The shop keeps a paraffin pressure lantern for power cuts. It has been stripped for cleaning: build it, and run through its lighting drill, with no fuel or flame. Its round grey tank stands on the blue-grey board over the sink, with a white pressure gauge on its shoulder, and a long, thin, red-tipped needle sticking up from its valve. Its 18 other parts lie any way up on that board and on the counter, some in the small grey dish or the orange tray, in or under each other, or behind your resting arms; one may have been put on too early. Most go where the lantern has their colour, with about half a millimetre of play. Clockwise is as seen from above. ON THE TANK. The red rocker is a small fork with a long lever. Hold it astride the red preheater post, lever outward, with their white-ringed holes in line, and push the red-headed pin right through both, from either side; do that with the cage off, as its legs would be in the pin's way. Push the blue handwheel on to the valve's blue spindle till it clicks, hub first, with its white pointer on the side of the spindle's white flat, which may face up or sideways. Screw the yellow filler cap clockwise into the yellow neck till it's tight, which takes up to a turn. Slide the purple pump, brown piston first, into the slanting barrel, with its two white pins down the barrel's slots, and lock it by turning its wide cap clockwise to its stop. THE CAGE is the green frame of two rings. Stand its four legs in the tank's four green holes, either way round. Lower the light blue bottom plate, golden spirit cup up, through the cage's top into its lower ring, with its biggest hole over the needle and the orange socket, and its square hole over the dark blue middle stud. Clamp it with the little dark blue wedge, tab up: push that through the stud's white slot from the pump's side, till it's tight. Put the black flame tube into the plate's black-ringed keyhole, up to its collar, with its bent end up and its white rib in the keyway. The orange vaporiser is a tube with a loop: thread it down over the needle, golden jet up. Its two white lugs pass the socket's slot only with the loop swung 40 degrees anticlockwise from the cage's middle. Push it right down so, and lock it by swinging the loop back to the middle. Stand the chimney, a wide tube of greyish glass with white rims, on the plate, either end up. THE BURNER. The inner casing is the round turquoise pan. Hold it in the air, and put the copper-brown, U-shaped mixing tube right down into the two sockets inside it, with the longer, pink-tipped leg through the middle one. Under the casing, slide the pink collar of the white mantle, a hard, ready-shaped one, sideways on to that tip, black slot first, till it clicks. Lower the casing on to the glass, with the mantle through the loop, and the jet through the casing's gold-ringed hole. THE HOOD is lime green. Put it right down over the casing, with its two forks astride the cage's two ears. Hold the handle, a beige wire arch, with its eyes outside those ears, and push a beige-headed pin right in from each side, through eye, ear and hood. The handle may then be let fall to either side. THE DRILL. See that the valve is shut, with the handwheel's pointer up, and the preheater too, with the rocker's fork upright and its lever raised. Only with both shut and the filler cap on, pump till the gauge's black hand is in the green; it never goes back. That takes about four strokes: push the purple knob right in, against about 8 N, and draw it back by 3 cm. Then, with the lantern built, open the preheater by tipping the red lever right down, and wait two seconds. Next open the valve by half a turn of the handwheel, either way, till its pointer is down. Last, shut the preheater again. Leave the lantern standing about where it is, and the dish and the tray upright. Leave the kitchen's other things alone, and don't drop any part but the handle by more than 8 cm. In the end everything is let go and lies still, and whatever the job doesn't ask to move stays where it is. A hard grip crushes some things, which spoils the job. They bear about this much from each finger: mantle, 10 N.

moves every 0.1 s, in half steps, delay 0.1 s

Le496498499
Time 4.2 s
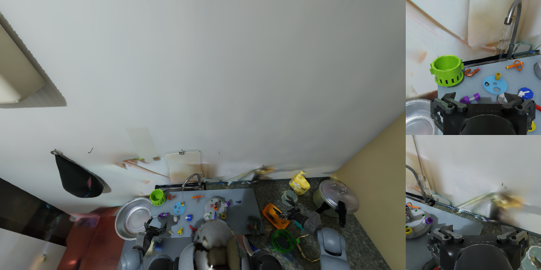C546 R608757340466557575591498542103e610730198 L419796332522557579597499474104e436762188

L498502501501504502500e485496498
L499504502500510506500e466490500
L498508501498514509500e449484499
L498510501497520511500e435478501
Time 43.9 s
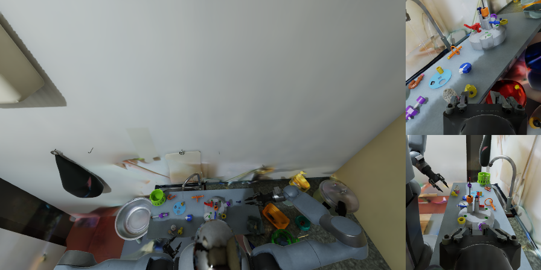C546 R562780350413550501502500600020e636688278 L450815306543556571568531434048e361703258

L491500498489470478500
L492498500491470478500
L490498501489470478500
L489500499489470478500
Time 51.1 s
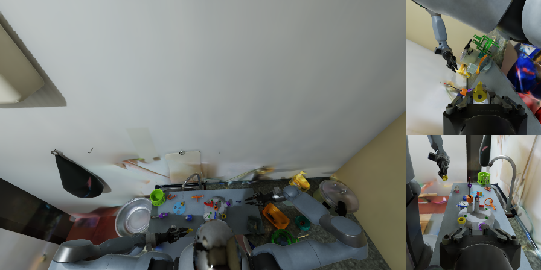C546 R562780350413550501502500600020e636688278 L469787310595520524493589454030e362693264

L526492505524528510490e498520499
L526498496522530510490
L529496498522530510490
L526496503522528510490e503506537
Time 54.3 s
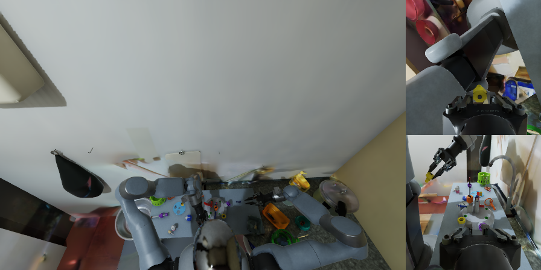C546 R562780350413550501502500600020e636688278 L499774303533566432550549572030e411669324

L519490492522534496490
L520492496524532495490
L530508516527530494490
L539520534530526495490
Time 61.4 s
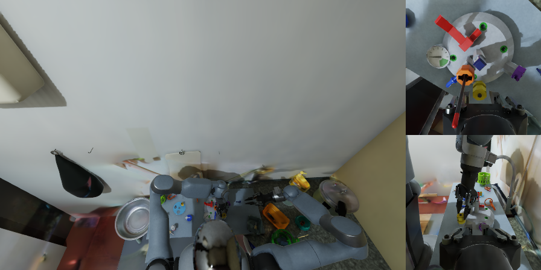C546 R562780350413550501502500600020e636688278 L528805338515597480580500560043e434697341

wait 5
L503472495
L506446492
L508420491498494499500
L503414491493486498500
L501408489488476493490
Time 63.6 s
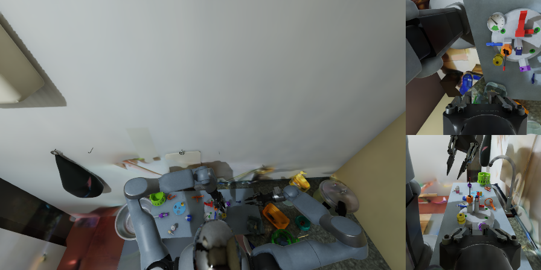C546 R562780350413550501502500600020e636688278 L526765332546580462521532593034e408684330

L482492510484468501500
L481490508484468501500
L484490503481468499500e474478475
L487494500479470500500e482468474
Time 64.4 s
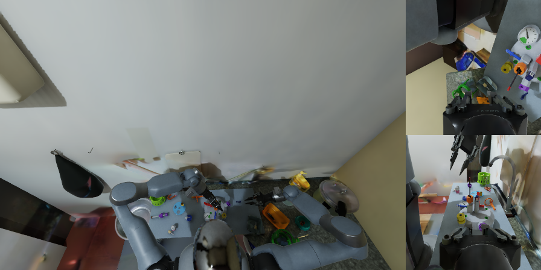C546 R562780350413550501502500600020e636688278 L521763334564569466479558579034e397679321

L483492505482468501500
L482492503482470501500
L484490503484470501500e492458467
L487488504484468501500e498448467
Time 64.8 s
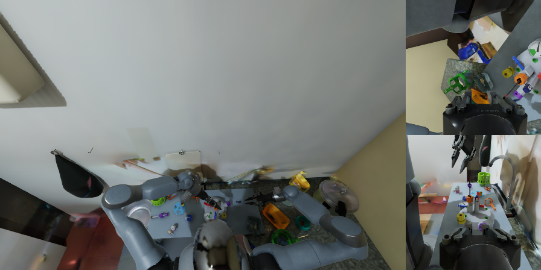C546 R562780350413550501502500600020e636688278 L518762335571565472462568562034e394673315

L484492503482468501500
L484492503481468499500
L484490503481468499500e492470467
L486488502481470499500e497464468
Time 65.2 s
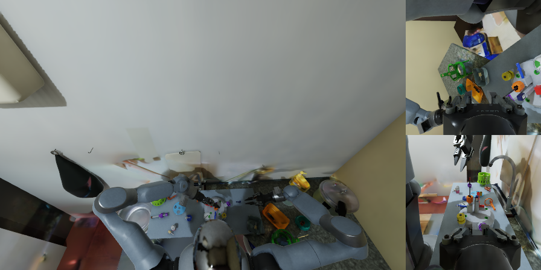C546 R562780350413550501502500600020e636688278 L515760336577561481449576540034e392667309

L486492502482470501500
L486490502482468501500
L486488502483470499500
L486488502483470499500
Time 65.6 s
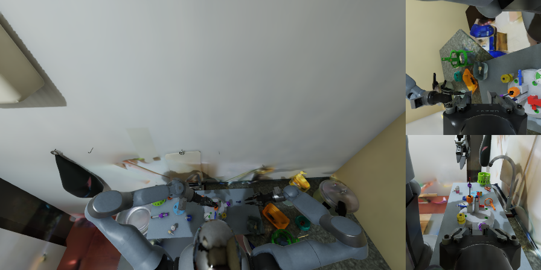C546 R562780350413550501502500600020e636688278 L512759337580560491442580516034e391662303

L486490502481468499500
L488488502481468499500
L488490502481468499500
L486490502481470499500
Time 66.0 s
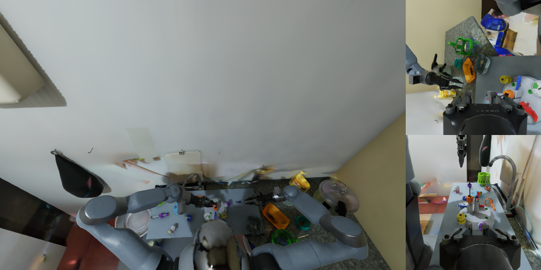C546 R562780350413550501502500600020e636688278 L509758338581559502442581490034e388660296

L485490500481470499500
L488488502484468501500
L488488502484468501500
L489488499481470499500
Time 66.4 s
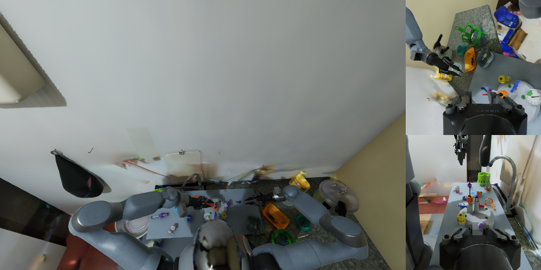C546 R562780350413550501502500600020e636688278 L506757340579560513447577465034e386657290

L488488502481470499500
L484490503480470498500
L482494503480470498500
L475504506478474496500
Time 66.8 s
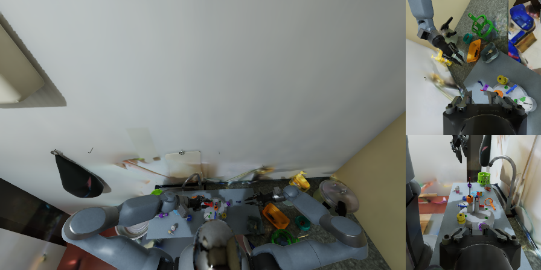C546 R562780350413550501502500600020e636688278 L503756340575562521458570442034e385656285

L470510505475478493500e473522481
L459518510472478490500e466534485
L454526514469480488500
L450532515467482487500
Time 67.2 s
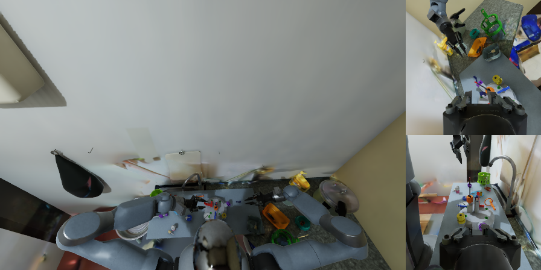C546 R562780350413550501502500600020e636688278 L496760341575563520472558423034e380660281

L447532518469484486500
L445534519469484486500
L447536518469482486500
L447536518469482486500
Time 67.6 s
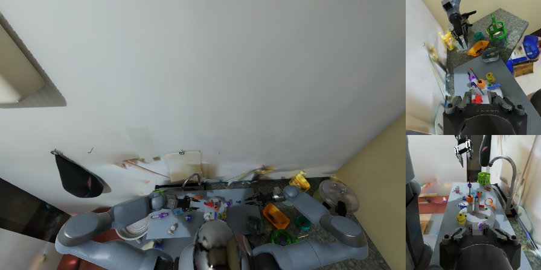C546 R562780350413550501502500600020e636688278 L486767342579560514486539409034e376666281

L446536516469482486500
L449532517471484488500
L457528515476486489500
L463522515483488491500
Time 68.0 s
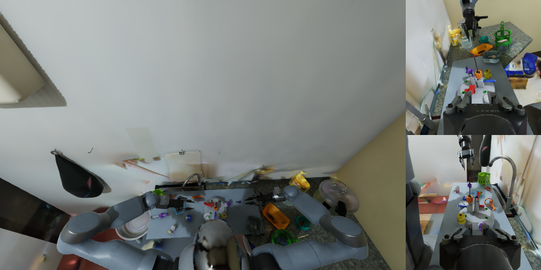C546 R562780350413550501502500600020e636688278 L476773344583555510499519402034e373672282

L478512511491494497500
L484508509493494496500
L485508507490494495500
L483512507490494495500
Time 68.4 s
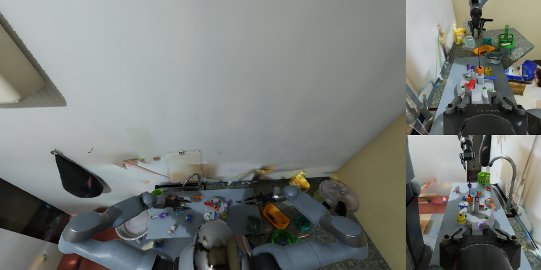C546 R562780350413550501502500600020e636688278 L472776345585552509504510401034e372675283

L485508507493496496500
L487506506495496497500
L488504508495496497500
L489504505495496497500
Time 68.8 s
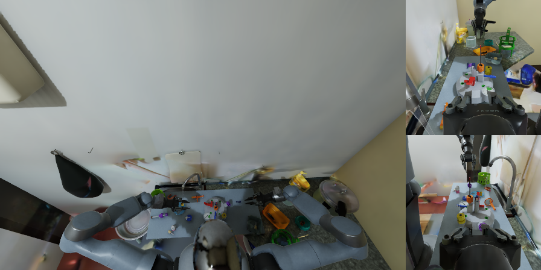C546 R562780350413550501502500600020e636688278 L469778346586551508507504400034e372676284

L490504507495496497500
L491504505495496497500
L495502506e494512495
L499498504
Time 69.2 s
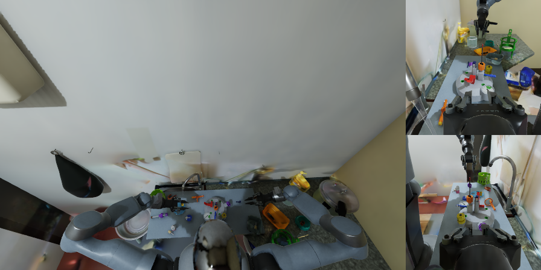C546 R562780350413550501502500600020e636688278 L468780346586550508509500400034e371677284

L499496504
L499498504
L499498504
hold
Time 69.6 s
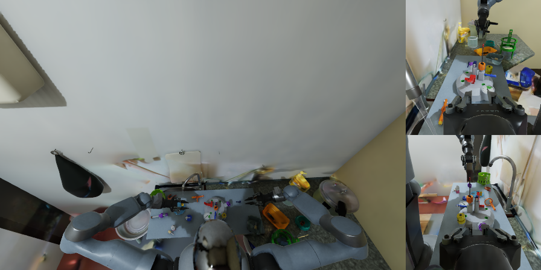C546 R562780350413550501502500600020e636688278 L467780346586550508509500400034e371678284

R501502502501498498500e497496505
R503504510506496492500e495486510
R509506522513492481500e490474516
R512504534522488475500e485462519
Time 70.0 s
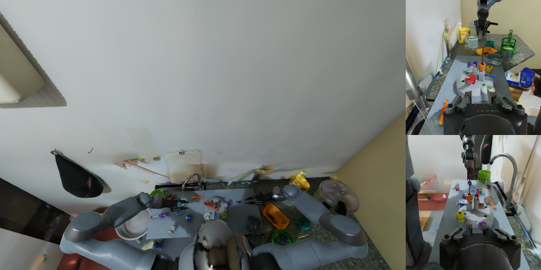C546 R563781351416554501500497600020e635686279 L467779347586550508510500400034e371679284

R516498545528484469500e478450523
R519492555535478462500e472440525
R522480565540474461500e466432525
R519464571544470460500e459426523
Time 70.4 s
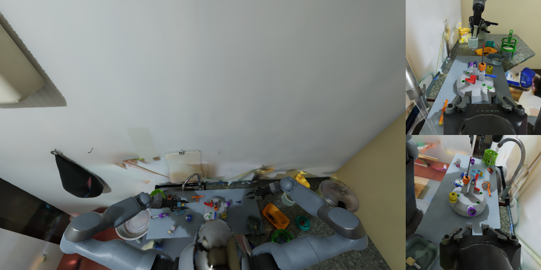C546 R568781362431572505484477596020e630676284 L467779347586550508510500400034e371679284

R516452575546468459500e451420519
R510438574548462458500e446416514
R504428570548458458500e440416508
R492418565545456461500e434416503
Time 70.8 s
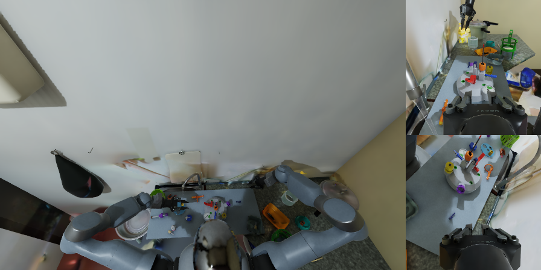C546 R571769380455587521446455571020e618658287 L467779347586550508510500400034e371679284

R485414553541454463500e430420496
R479416542537452464500e428426490
R475420526531452465500e428430484
R475426514526456467500e429438480
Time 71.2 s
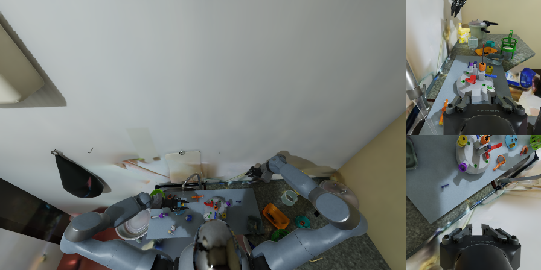C546 R568754389468589532418457539020e606644286 L467779347586550508510500400034e371679284

R476436503520460469500e432446476
R478446496514464471500e437454477
R483458491510468476500e446462479
R487466491507476481500e455472482
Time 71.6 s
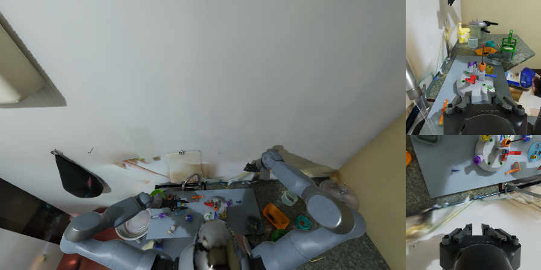C546 R563741390477591536404473508020e593633282 L467779347586550508510500400034e371679284

R495478491504484484500e466480485
R496488493503490491500e480488489
R497496497e492494494
hold
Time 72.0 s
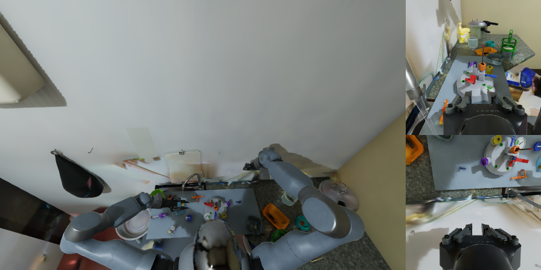C546 R562737388481591537402481496020e587630280 L467779347586550508510500400034e371679284

hold
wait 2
R500502500499498498500e498500501
R499506498499494496500e497500505
R495516497500490492500e497500509
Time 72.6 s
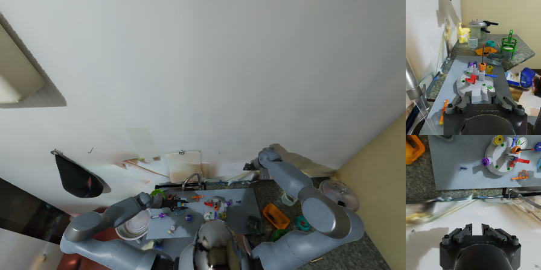C546 R562737388482591537402483495020e586629280 L467779347586550508510500400034e371679284

R493524496501486489500e496502514
R488532493500480485500e494502516
R485540492499476484500e492504523
R478544490499470484500e491504526
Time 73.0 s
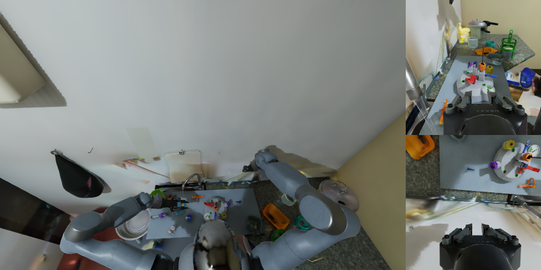C546 R561743388487593535402494481020e585630283 L467779347586550508510500400034e371679284

R477550486499466482500e492506528
R473552485500462479500e490506530
R466556479498456480500e489508533
R461558474496452480500e489510534
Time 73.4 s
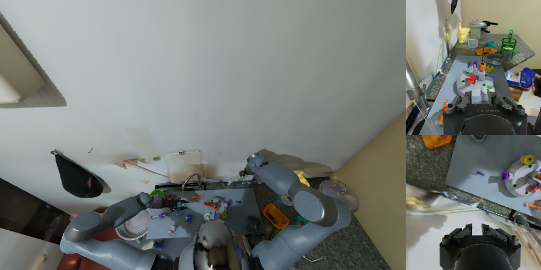C546 R557752386491594533409506459020e584631288 L467779347586550508510500400034e371679284

R458562471496450480500e490510536
R452564464497446482500e488512537
R449564457495444483500e488512537
R449564449493442483500e488514537
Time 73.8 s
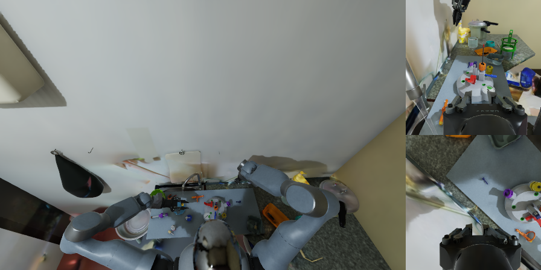C546 R549764380494596529433518428020e581633295 L467779347586550508510500400034e371679284

R447564443492440486500e486516538
R449562436490438486500e486516538
R453560433490438486500e488518537
R456556430488440489500e488518537
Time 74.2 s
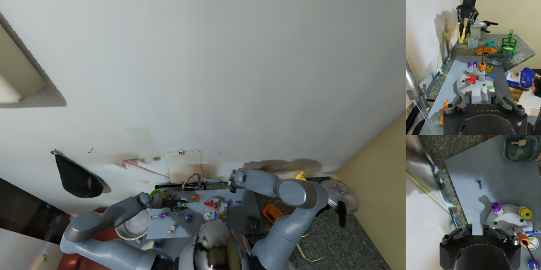C546 R539776369494598521474519405020e579636303 L467779347586550508510500400034e371679284

R461554426488440489500e488518535
R468548428489442491500e489518533
R472544427487446491500e490518530
R477540432489450491500e490518530
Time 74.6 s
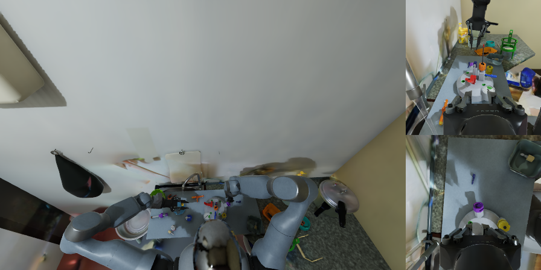C546 R532786355495599511518512402020e576639309 L467779347586550508510500400034e371679284

R481536437489452493500e491518526
R487530441490456495500e492516523
R489524451492462494500e493514519
R491520457494468495500e494512516
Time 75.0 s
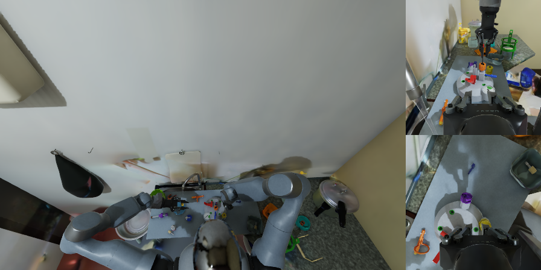C546 R529793343498600503549504413020e575643314 L467779347586550508510500400034e371679284

R494514466495474497500e495510512
R496510474495482497500e497506509
R496506487498490499500e498506507
R498504492e499502502
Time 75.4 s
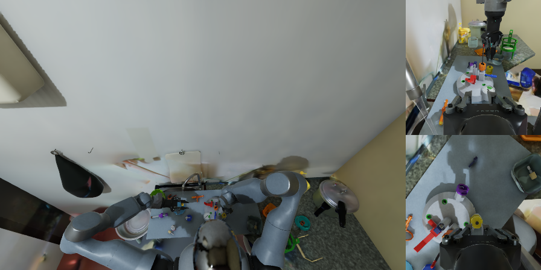C546 R528795338500600500563500422020e574644316 L467779347586550508510500400034e371679284

hold
hold
hold
hold
R500500500500498500528
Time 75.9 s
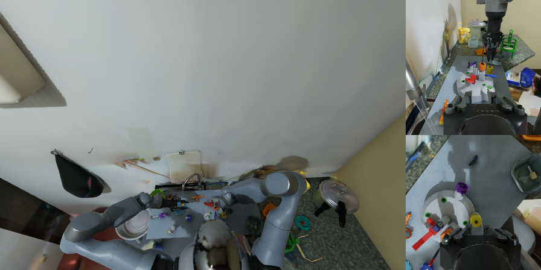C546 R528796337500600500564500423020e574645317 L467779347586550508510500400034e371679284

R500500500500498500528
R500500500500500500520
R500500500500500500506
hold
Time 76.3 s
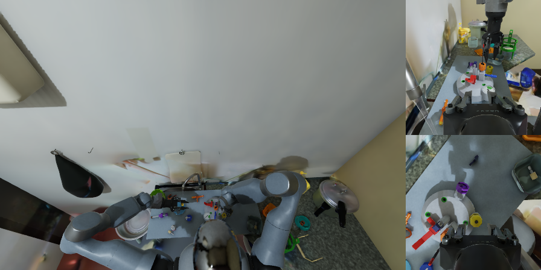C546 R528796337500600500564500423047e574645317 L467779347586550508510500400034e371679284

hold
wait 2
R498518501
R498532499500498500500
R499534498
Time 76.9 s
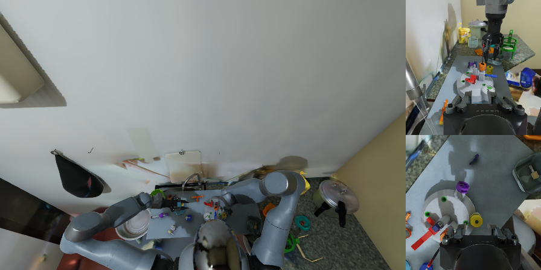C546 R528799337500600500565500424048e574647319 L467779347586550508510500400034e371679284

R501526502e522534525
R501522502e530534522
R496518501
R496510501
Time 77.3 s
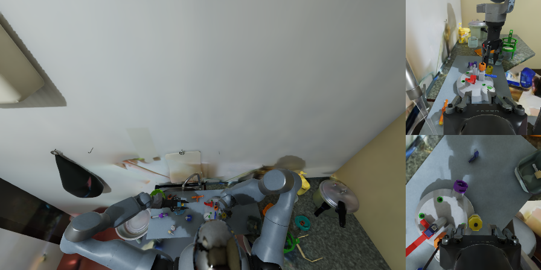C546 R528803336500600499565499424048e575652323 L467779347586550508510500400034e371679284

R497506505
R497508505e515516508
R499510504e517520509
R496510501
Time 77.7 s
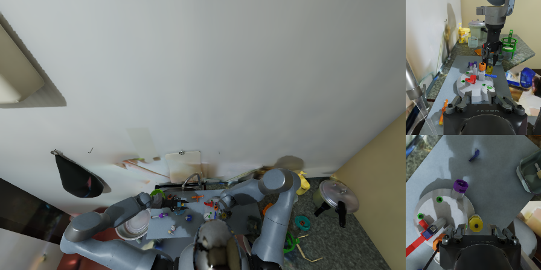C546 R528805337500600500565499424048e576654325 L467779347586550508510500400034e371679284

R497508503
R497506505
R499502504502498501468
R499500502501498502468e511506501
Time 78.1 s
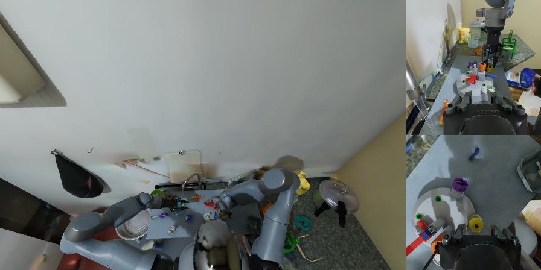C546 R528807337500600500566500424039e577656326 L467779347586550508510500400034e371679284

R500500500500500500477e509506502
R500500500500500500487
R498500501500500500487
R498500501500500500487
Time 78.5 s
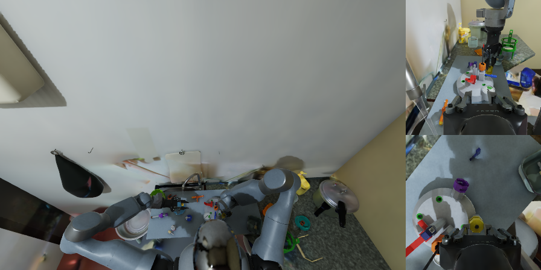C546 R528807337500600500566500425030e580659326 L467779347586550508510500400034e371679284

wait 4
R500500500500546500490
R501502502500590500490
R501502502500602500490
R500502500500602500490e535532504
R500502500500602500490e511514503
